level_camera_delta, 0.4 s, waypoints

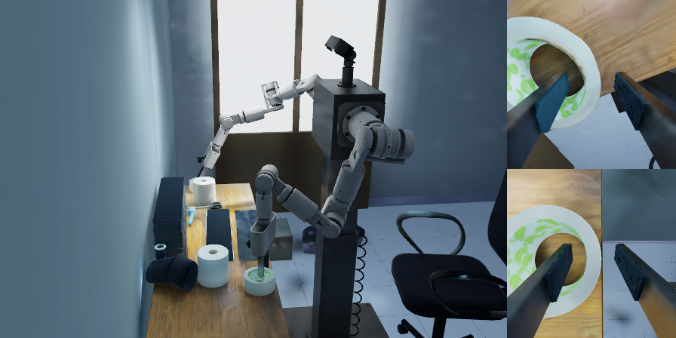R -273 884 2291, -47 88 -5, -11 0 99, 45. L 33 885 1434, 0 100 0, 31 0 95, 47. Camera 928, 0 34 94, 100 0 0

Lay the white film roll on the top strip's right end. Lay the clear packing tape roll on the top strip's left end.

R500509500500500500455 L498506502500501500453
